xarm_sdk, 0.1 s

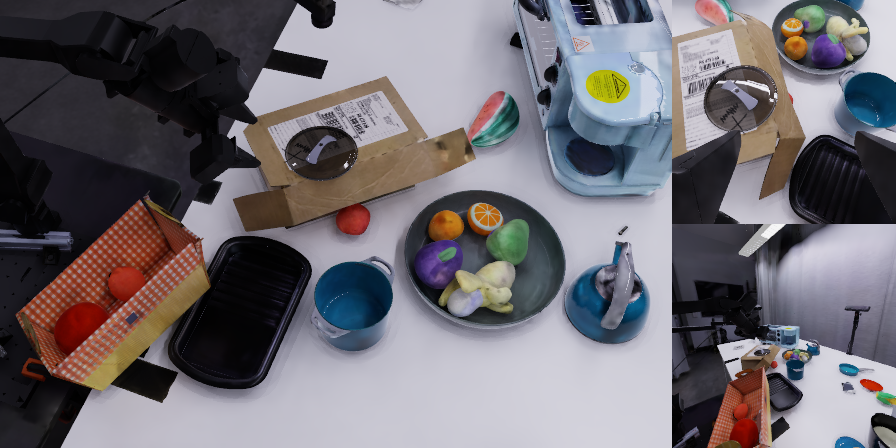R 379 83 257, 62 29 -73, 43 -90 0, 73. Camera 732 -580 1144, -18 53 -83, 94 33 0
arm.set_servo_cartesian([378.8, 83.0, 256.8, 179.6, -43.3, 25.8])
arm.set_gripper_position(725)

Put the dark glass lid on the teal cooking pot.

arm.set_servo_cartesian([392.1, 116.0, 240.4, 180.0, -39.9, 38.0])
arm.set_gripper_position(664)
